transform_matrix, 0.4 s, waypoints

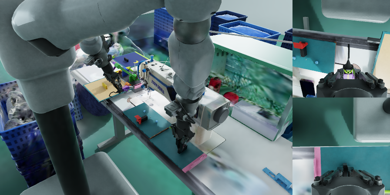R 334 -380 52, 0 -1 -100, -1 100 -1, 11. L 331 54 106, 34 -12 -93, -10 98 -17, 25. Camera -124 -763 711, 50 65 -58, 80 -61 0
right matrix: -1.000 -0.014 0.002 0.334 -0.014 1.000 -0.013 -0.380 -0.002 -0.013 -1.000 0.052; gripper: 0.011
left matrix: -0.936 -0.099 0.339 0.331 -0.149 0.981 -0.125 0.054 -0.320 -0.167 -0.932 0.106; gripper: 0.025

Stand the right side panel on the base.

right matrix: -0.996 0.078 0.035 0.304 0.076 0.996 -0.052 -0.355 -0.039 -0.049 -0.998 0.071; gripper: 0.000
left matrix: -0.877 -0.233 0.420 0.331 -0.365 0.891 -0.268 0.081 -0.312 -0.388 -0.867 0.127; gripper: 0.000
